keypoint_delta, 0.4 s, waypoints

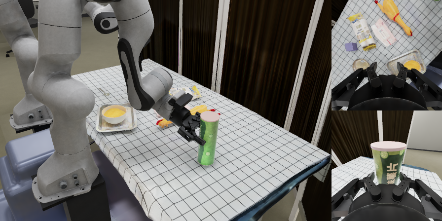R 156 587 800, 77 36 -52, -56 0 -83, 79. L -135 499 1195, 15 99 0, -28 5 -96, 64. Camera 700, 0 51 86, 100 0 0

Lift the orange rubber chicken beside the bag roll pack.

R483351520462579533453581524 L561541452527497519489498497
